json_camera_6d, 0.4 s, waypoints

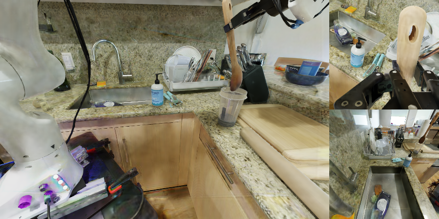R 222 -279 455, -44 0 90, 79 -47 39, 27. Camera 345, -1 -89 -46
{"arm": {"position": [0.222, -0.279, 0.455], "rotation": [-0.426, -0.881, -0.206, 0.789, -0.473, 0.391], "gripper": 0.027}}

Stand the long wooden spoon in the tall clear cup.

{"arm": {"position": [0.220, -0.211, 0.486], "rotation": [-0.440, -0.877, -0.191, 0.785, -0.479, 0.392], "gripper": 0.000}}
